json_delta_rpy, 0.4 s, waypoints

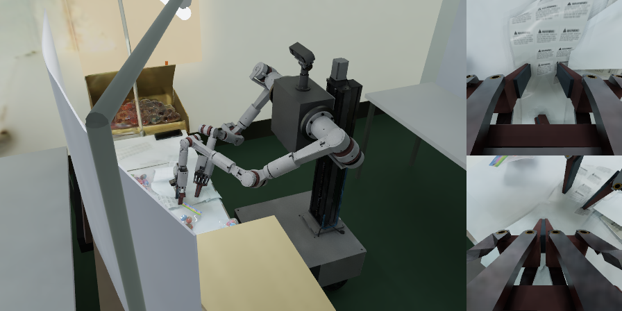R 554 -46 26, 42 40 -81, 69 -73 0, 0. L 646 -46 16, 16 1 -99, 1 -100 -1, 42. Base. Camera 904 1479 1320, -27 -78 -56, -94 33 0

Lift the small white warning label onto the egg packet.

{"right": {"position": {"x": -1.4, "y": -0.4, "z": -1.8}, "rotation": {"roll": -0.9, "pitch": 0.7, "yaw": 0.0}}, "left": {"position": {"x": -0.1, "y": -0.4, "z": 0.2}, "rotation": {"roll": -0.3, "pitch": -0.2, "yaw": -0.1}, "grip": 0.23}}
